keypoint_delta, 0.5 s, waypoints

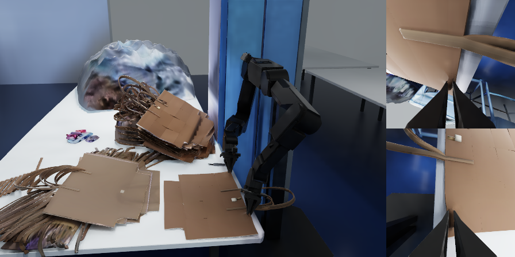R 197 847 1666, -4 78 -63, -99 -13 -10, 9. L 241 849 1277, -23 91 -35, 95 28 9, 9. Camera 884, 0 34 94, 100 0 0

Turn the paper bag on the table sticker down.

R508512501497500501514504502 L506509502497499500513505502
